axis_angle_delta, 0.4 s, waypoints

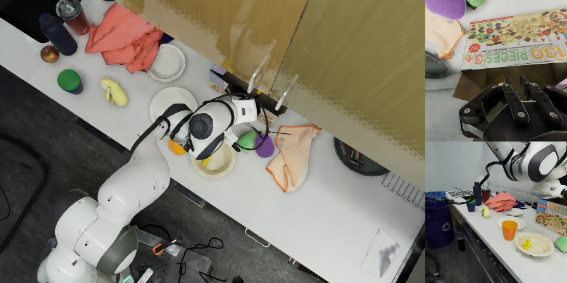R 729 -258 192, 63 -26 -73, 39 92 0, 25. Camera 295 -286 1460, 19 7 -98, 36 -93 0

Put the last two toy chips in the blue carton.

position: -14.0 4.2 -4.0; rotation: 0.23 0.91 0.34 28.1; gripper: 6.2
